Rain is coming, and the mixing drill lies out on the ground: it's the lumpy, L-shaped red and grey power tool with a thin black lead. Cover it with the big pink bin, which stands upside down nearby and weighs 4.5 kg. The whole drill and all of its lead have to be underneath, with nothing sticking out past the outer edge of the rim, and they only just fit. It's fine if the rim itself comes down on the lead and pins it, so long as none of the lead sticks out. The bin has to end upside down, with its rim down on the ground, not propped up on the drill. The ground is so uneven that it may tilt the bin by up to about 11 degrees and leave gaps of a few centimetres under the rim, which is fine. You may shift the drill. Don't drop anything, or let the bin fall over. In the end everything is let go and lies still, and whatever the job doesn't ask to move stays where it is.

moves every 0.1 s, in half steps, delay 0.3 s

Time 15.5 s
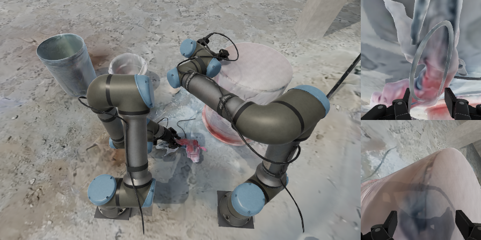C556 R560675465562561549569427504088 L508778396565576505492501600053

hold
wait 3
L500502500500500500460
L500500500500500500460
L500502500500500500460
L500500500498500499464
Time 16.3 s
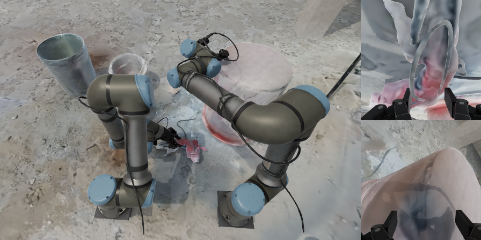C556 R560676465562561549569427504088 L508778396565576505492501600052

L500500500499500497464
L500500500499500497464
hold
hold
hold
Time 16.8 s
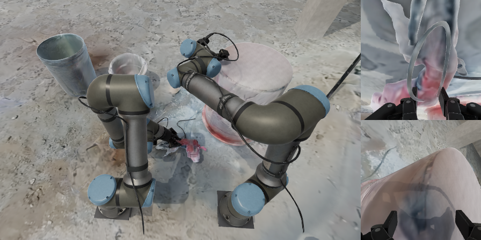C556 R560675465562561549569427504088 L508778396566575505492501600035

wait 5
R506502500
R513506501503500499500
R513506501
R506504500
R502502501
hold
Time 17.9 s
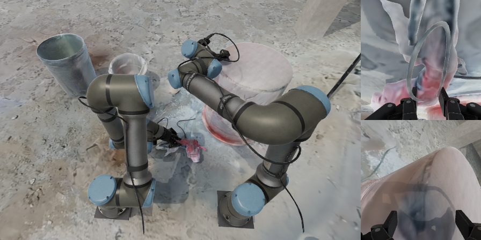C556 R561676465562561549568427503088 L508778396566575505492501600035

R504502500
R508502497
R513500494501500503500
R516498493
R521496491502500505500
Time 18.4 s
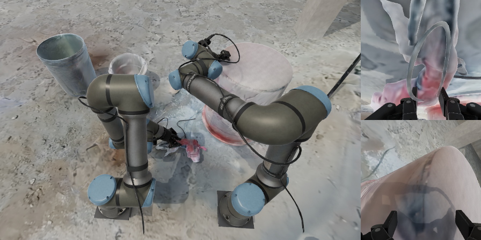C556 R562677465563560549568427503088 L508778396566575505492501600035

R525496490502500507500
R527492491502500507500
R529492492502500507500
R531492493502500507500
R533492493502500507500
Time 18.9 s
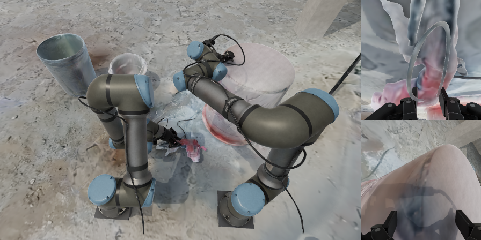C556 R567676463560562550571429502088 L508778396566575505492501600035

R523496496
R520496497500500504500
R523494496
R523494496500500504500
R523494496500500504500
